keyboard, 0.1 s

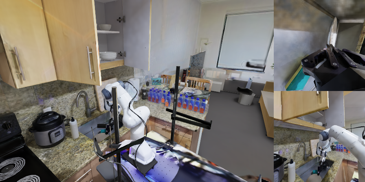R -327 965 1292, -34 66 -67, -30 -75 -59, 6. Camera 883, 0 34 94, 100 0 0

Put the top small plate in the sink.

> f3 x6
